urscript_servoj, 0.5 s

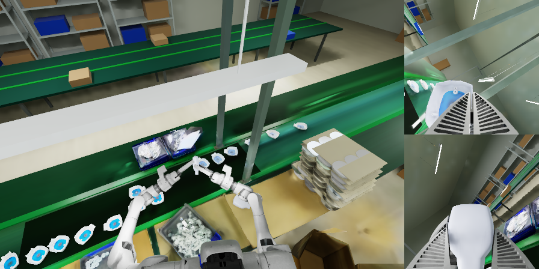R joints -45 -9 0 -103 62 -48 27, 593 45 279, 55 82 16, 58 -24 -78, 80. L joints 36 48 17 -89 -107 38 -38, 591 79 327, 47 -84 26, -50 -2 86, 2. Camera -113 58 1300, 69 -5 -72, -9 -100 -2
servoj([-0.7775, -0.1538, -0.0042, -1.7922, 1.0893, -0.8342, 0.4786]) # right
rq_move(85) # right
servoj([0.6292, 0.8461, 0.2969, -1.5531, -1.8681, 0.6559, -0.6606]) # left
rq_move(251) # left

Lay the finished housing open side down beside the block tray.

servoj([-0.7742, -0.1609, -0.0015, -1.7931, 1.0912, -0.8420, 0.4826]) # right
rq_move(115) # right
servoj([0.6438, 0.8841, 0.2819, -1.5293, -1.8659, 0.6758, -0.7099]) # left
rq_move(201) # left
